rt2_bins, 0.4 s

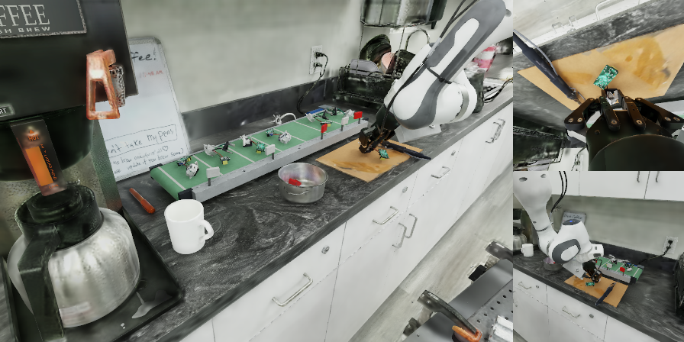R 586 -101 30, 45 -5 -89, 11 99 0, 33. Camera 46 625 425, 75 -45 -49, -52 -86 -1

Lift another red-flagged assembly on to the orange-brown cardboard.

0 128 128 128 128 128 128 255
